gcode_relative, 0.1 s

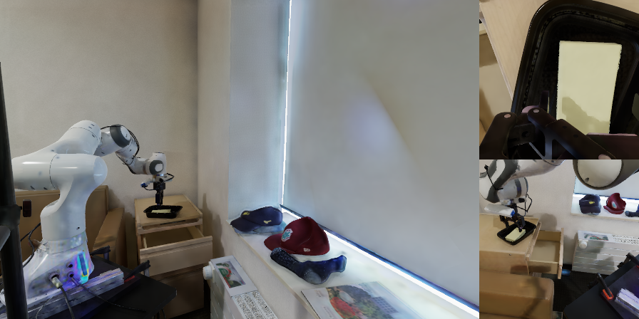R 682 317 42, -1 1 -100, 79 61 -1, 85. Camera -366 -812 543, 88 46 -13, 47 -88 1

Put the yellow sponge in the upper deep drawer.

G91 G1 X0.0 Y0.0 Z0.0 A0.0 B0.0 C0.0 S85.0
